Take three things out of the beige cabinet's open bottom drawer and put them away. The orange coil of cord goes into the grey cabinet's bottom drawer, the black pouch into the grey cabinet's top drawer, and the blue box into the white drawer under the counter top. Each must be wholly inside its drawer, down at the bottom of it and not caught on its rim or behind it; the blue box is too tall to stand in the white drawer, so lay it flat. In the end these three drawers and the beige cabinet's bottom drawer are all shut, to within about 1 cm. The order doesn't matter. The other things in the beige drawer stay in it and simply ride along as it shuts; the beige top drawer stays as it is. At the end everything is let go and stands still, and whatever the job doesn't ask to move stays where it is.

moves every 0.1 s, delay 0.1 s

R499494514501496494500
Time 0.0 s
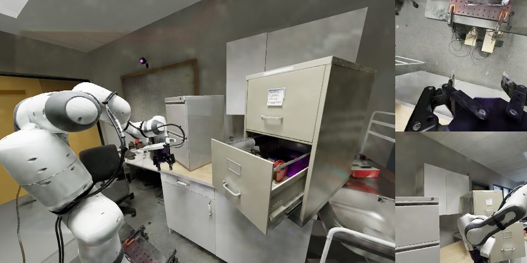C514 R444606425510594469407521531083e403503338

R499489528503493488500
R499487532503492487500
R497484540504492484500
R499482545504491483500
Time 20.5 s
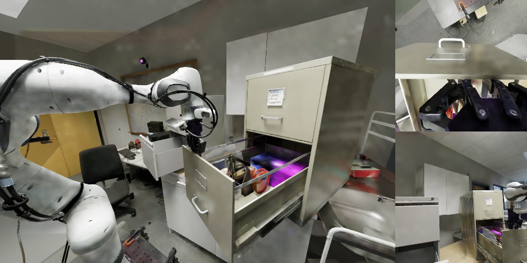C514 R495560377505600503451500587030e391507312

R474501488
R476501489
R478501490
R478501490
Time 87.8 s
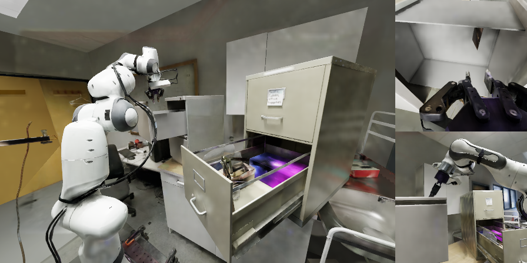C514 R419497496485585550420519443030e414509368

R471475489505505491500
R467483489503507491500
R466488487501509490500
R464489486500510490500
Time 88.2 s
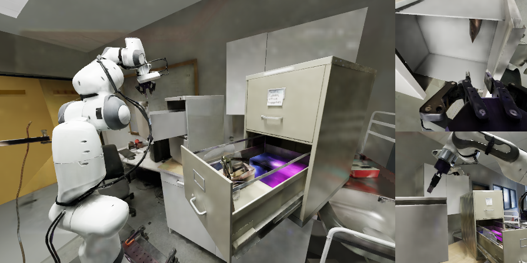C514 R409488490496584554420530448030e409507362

R474493490500508493500
R473497488499509492500
R473499487498511490500
R474501488498510491500
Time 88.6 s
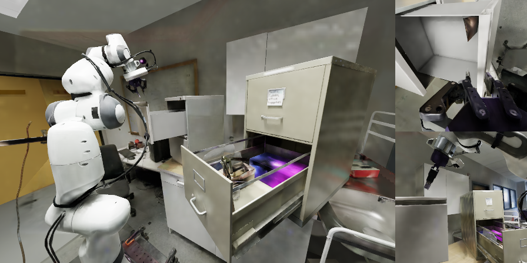C514 R399486486510584554419538455030e405506360

R473511490499511490492
R477520492499513488492
R488535497499513487482
R494545500499513487488
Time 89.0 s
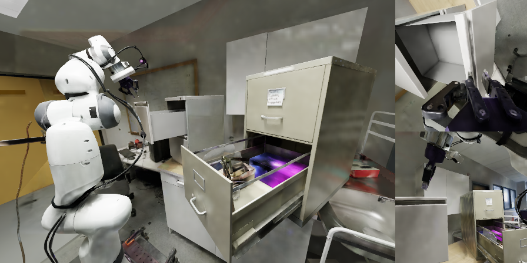C514 R390490482528582550420549465019e401506358

R502547502499511488491
R507547504500510488490
R510547505501509489490
R509540505502508490492
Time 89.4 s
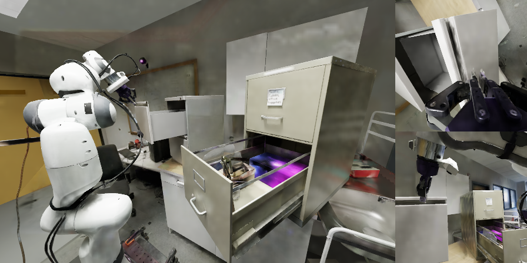C514 R390504483543578545423558473000e400505354

R511527507502505493500
R513514509502502495500
R516504511503501497500
R518499513503500498500
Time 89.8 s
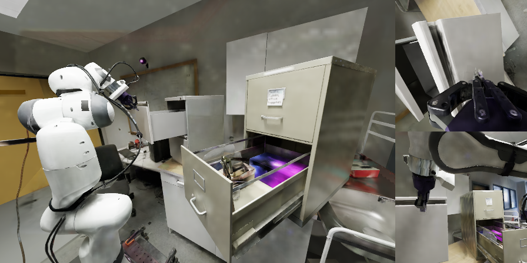C514 R392512484550575543426563476000e400504352

R523498517503499497500
R526498520503498496500
R533498526504497493500
R541498532505495489500
